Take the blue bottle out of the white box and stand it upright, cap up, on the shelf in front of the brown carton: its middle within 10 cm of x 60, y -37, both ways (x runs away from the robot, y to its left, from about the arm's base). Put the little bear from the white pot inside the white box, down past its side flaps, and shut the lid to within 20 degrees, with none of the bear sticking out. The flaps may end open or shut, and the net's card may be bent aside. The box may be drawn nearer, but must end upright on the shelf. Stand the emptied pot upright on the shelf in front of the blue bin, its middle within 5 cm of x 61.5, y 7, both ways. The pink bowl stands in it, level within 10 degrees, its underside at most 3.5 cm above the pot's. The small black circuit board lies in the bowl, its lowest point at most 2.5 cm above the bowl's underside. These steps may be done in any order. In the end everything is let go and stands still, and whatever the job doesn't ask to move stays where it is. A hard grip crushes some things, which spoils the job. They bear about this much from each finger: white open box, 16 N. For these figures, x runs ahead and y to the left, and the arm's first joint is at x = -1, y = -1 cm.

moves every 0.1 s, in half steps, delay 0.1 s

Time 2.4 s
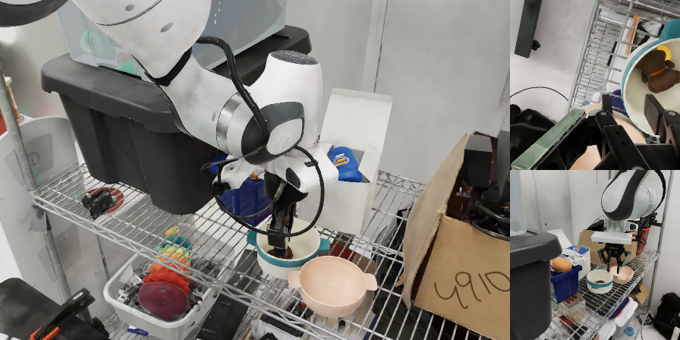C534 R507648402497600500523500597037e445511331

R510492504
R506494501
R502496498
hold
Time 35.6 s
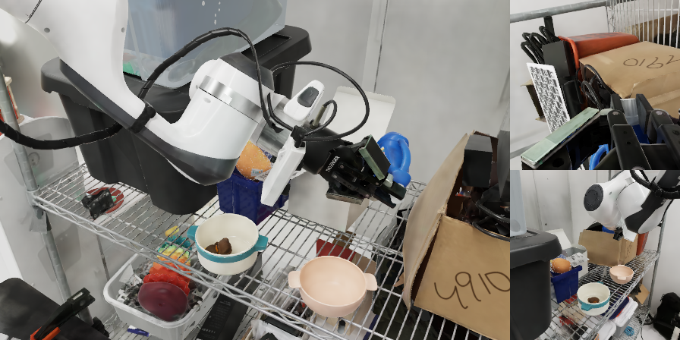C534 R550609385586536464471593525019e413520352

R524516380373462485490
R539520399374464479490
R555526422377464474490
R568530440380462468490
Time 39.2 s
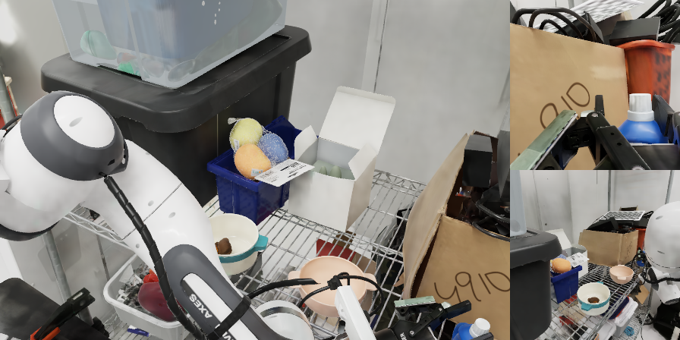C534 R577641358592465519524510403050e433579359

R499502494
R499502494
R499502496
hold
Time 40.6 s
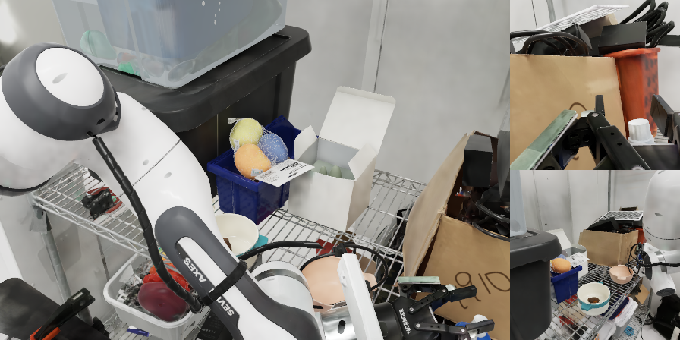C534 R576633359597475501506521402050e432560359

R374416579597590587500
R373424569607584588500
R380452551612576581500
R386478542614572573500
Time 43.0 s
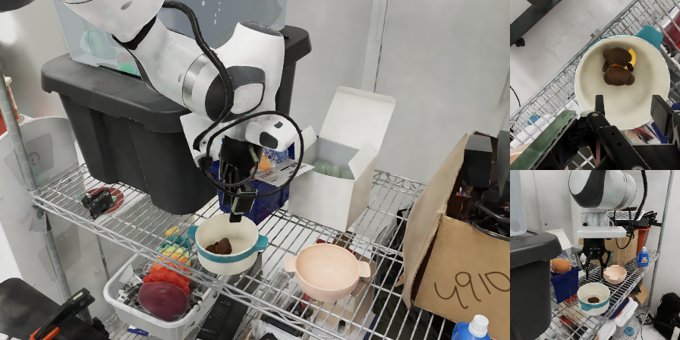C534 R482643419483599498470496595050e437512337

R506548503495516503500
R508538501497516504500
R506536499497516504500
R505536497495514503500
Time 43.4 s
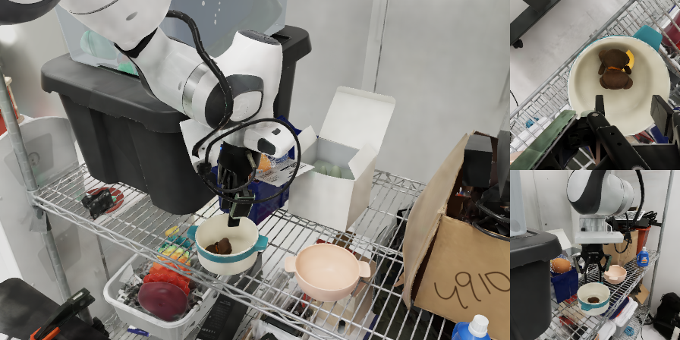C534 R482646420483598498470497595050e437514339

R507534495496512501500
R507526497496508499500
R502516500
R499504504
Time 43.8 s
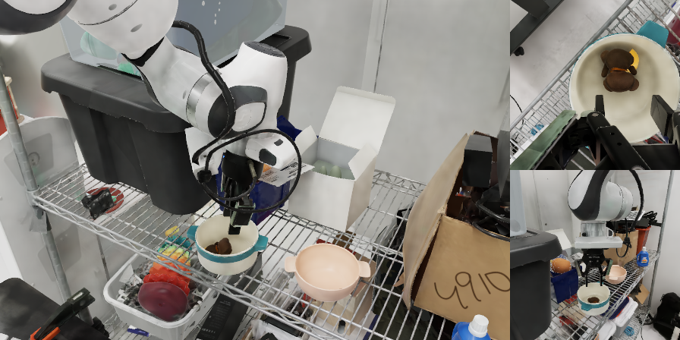C534 R482650419481598498476498597050e438516341

R499496504
R500492500
R500494498
R499496494
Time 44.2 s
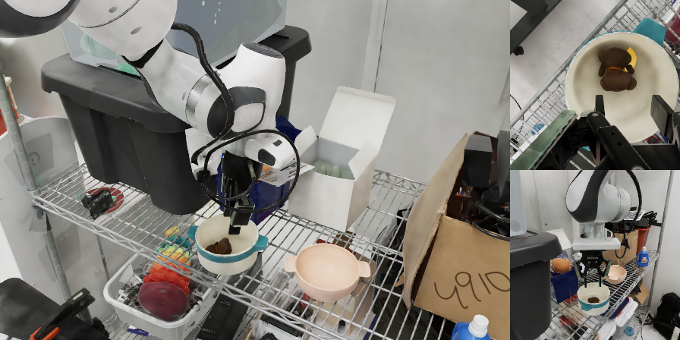C534 R482651421482598498477498597050e438517342

R499496494
R497496495
R497496495
R497496495
R497496495
R497496495
R497496495
R497498495
R497498495
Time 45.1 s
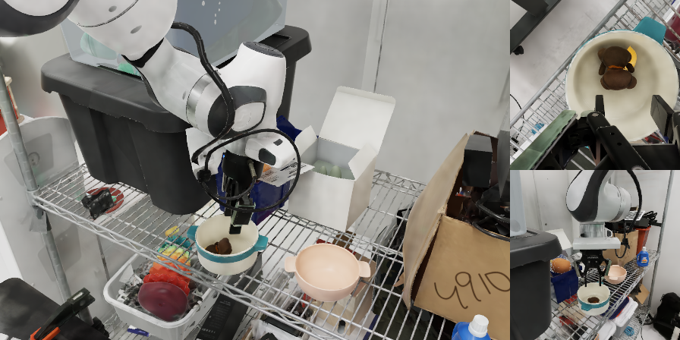C534 R483651421482598498477498597050e438517342

R497500495
hold
hold
hold
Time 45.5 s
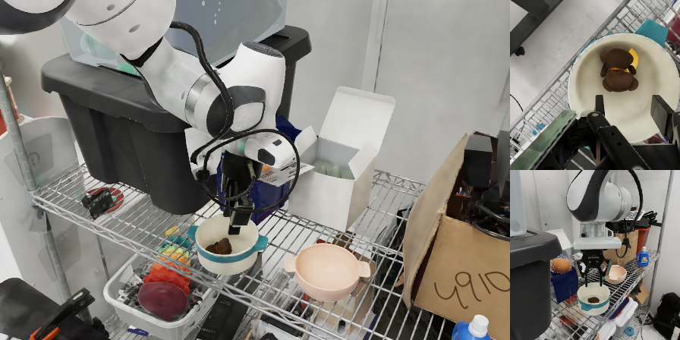C534 R482650420482598497477498597050e438517341

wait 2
R494530501502496502505
R490552500504494503505
R490560500504494503500
R492568501504494503500
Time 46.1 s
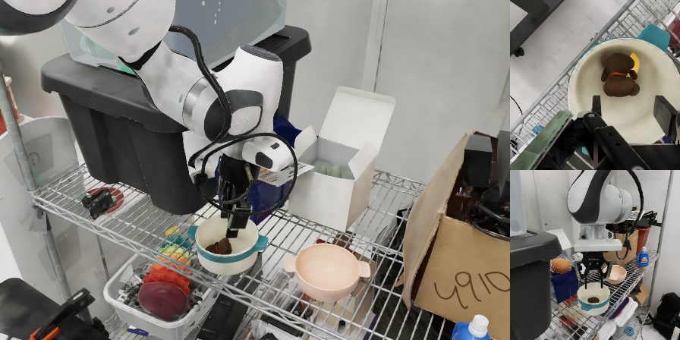C534 R481653419481598498476498597055e438517341

R495566503503494505500
R497560508503494505500
R499552508504494503500
R500544512504496503500
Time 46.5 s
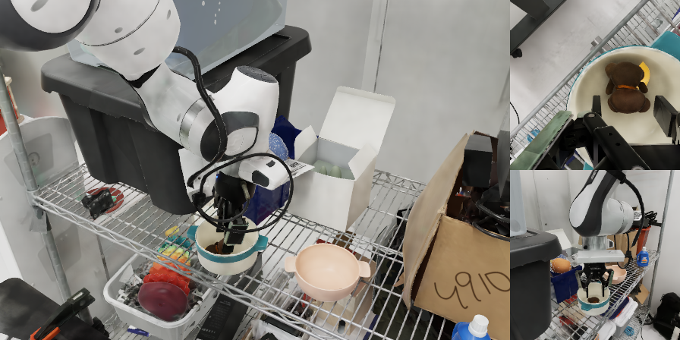C534 R479660418480598497473498596055e439520343

R502536512
R502534512
R504532515
R504534515
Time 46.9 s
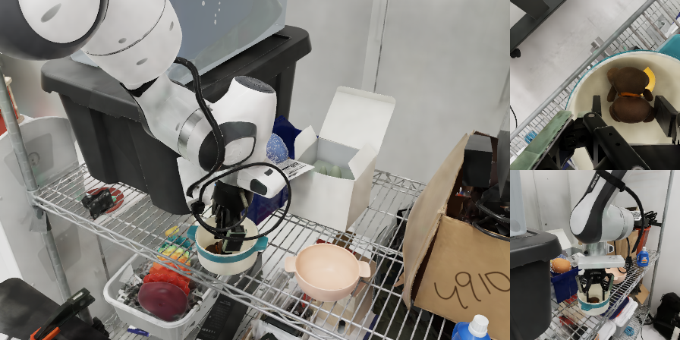C534 R478664418480598497472497596055e440522344

R504534515
R506530515
R508524515
R508524515
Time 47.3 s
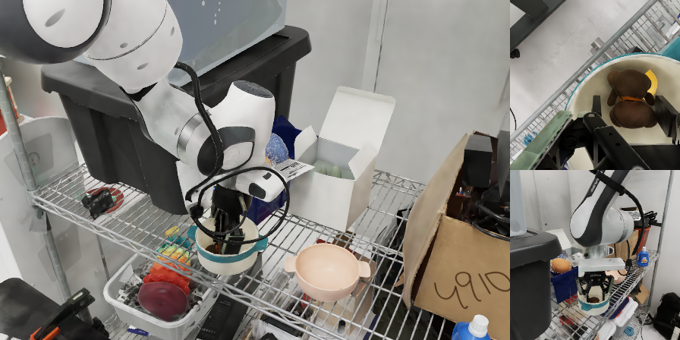C534 R477666418480598497472497596055e440523344

R508524515
R508524515
R508524513
R508524513
R508524511
R506524513504498503494
R506524513504498503494
R506524513502498502495
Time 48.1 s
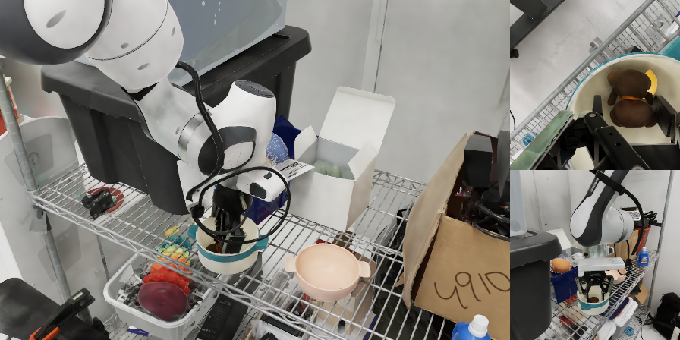C534 R478665418480598498473497596051e440523344

R502528511
R502528511
R502528511
R502528511
R502528511
R502528511
R502528511
R502528511
R502528511
R501508506
R499486504
R509488510494502497506
R516490517489506494506
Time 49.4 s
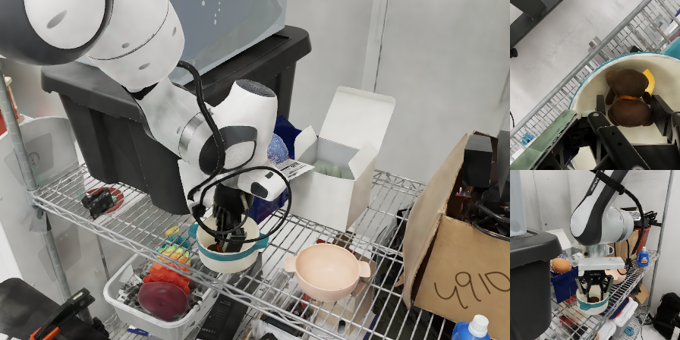C534 R478665418480598498473496596048e441523344

R514492514489508494500
R513498508489506494500
R510504504490504496500
R509514497490502496500
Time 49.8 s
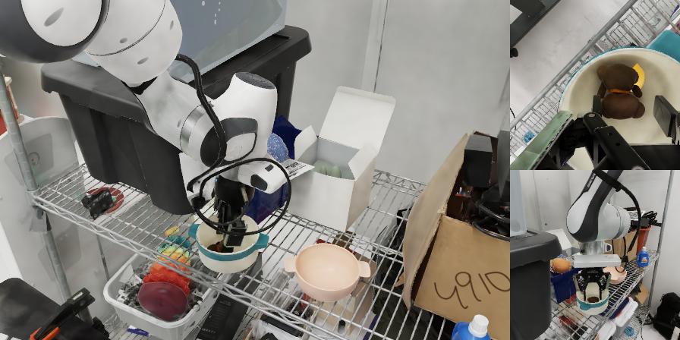C534 R478663420481598498474497597055e440523345

R509522495490502496500
R509524497490502496500
R509526497490502496500
R508526499493502495500
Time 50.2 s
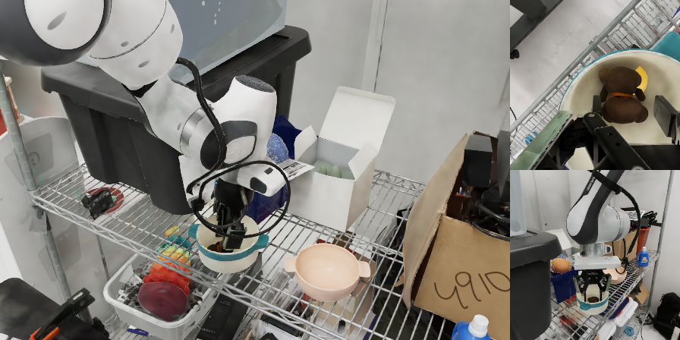C534 R478665420480598497474498597055e440524345

R508526501493502495500
R508524501493502495500
R510524502493502495500
R510522502493502495500
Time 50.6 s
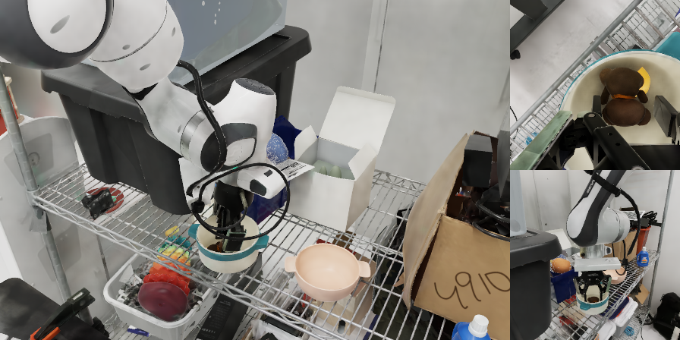C534 R478666420480598496475498597055e440525346

R508522501495502495500
R508522501495502495500
R508522501495502495500
R508522501494502497500
R508522503494502497500
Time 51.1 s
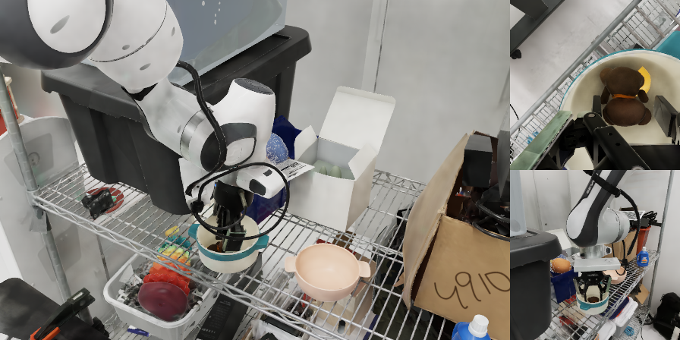C534 R478666420481598496475499597055e440525346

R508522503
R508522503
R506522501
R506520501
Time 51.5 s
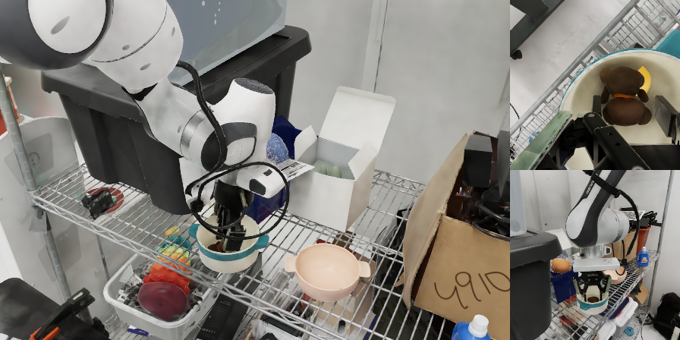C534 R478666420481598496476500597055e440525346

R506520501
R508506503
R511492506
R509492506
R510492504
R508494499494500497495
R506496499494500497495
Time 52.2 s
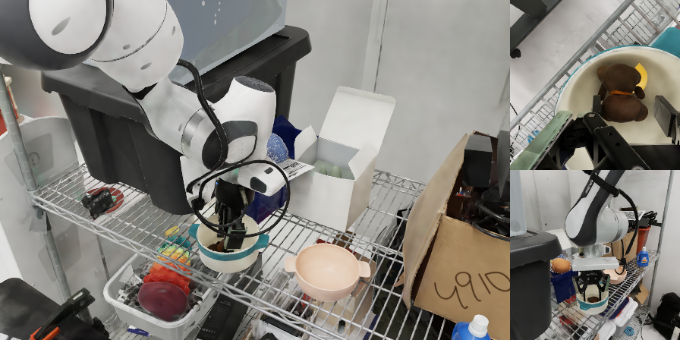C534 R479665421481598496476499597054e440525346

R507496497
R507496497
R504496499
hold
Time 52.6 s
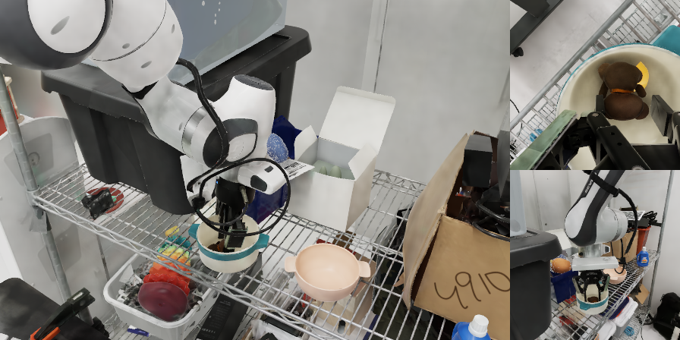C534 R479665421482598495475501597049e440525346

hold
hold
hold
hold
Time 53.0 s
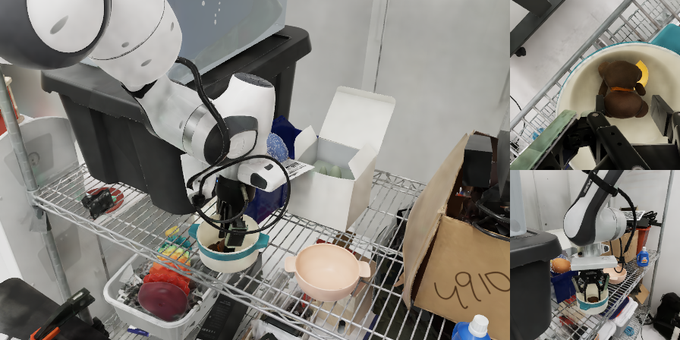C534 R479665421483598494476502597049e439526347

R498506500
R498512500
R496516499
R496520499
R498522502
R499516504
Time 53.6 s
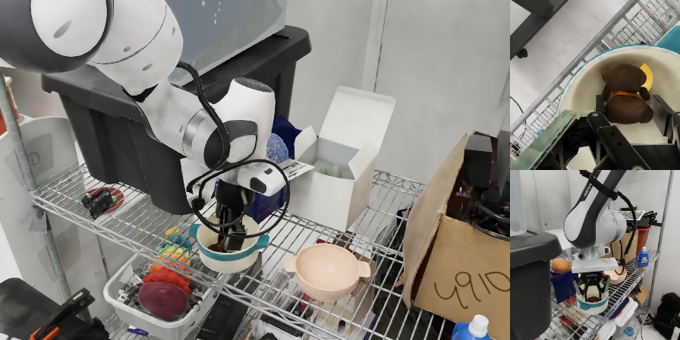C534 R479667420482598492476503597049e439527347

R501510506
R501508506
R501508506
R501508506
R499508506
R499508504
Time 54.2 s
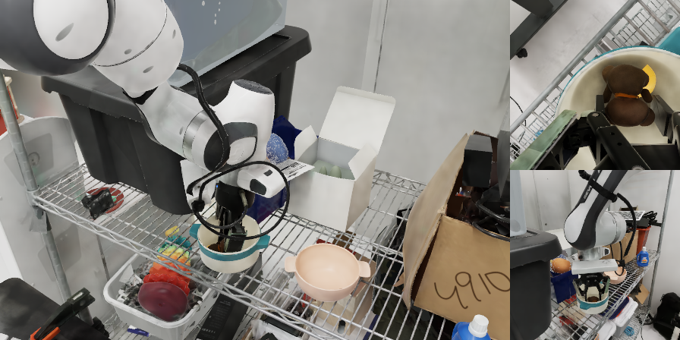C534 R479668420482598493476503597049e440527347

R497508504
R498508502
R498508502
R498508502
R498508502502500500460
